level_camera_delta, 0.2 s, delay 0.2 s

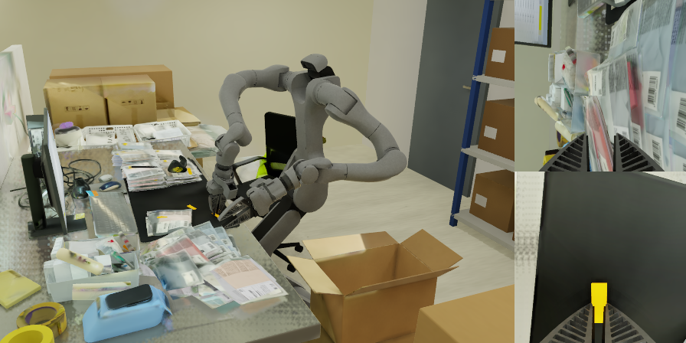R -175 820 1753, -19 94 29, -83 0 -55, 9. L -114 705 1431, -85 44 -31, 39 90 21, 25. Base. Camera 841, 0 34 94, 100 0 0

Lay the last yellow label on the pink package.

R489456492500494499495 L500500500500500500501 B500500500
